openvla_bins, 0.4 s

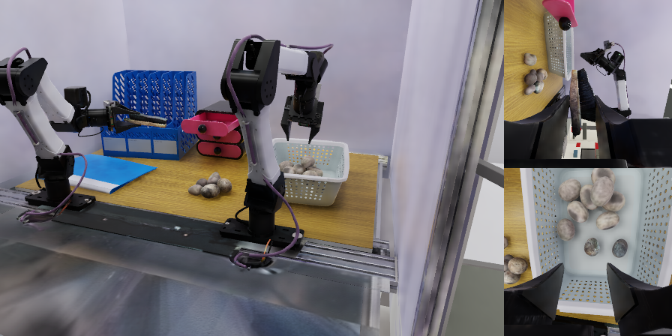R 141 -94 1107, 5 53 85, 97 17 -16, 58. L -371 -159 1202, 95 -8 29, 2 -94 -34, 33. Camera 493, 0 -93 -36

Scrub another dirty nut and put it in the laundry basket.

47 129 146 160 140 136 178 128 128 128 128 128 128 0
